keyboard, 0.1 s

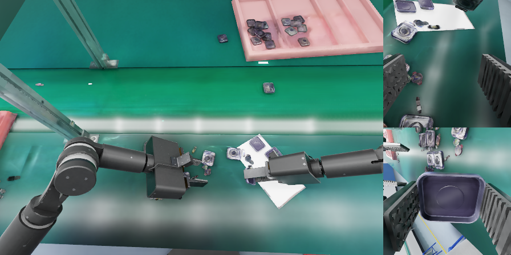R 150 522 104, -79 61 1, 61 79 -2, 47. L 6 517 112, 80 60 -2, 19 -28 -94, 56. Camera 636, -2 90 43, 100 2 0

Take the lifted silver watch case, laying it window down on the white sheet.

R> d7 f5 s1 i2 q3 l6 x15 L> a4 f4 i1 e1 j6 x1
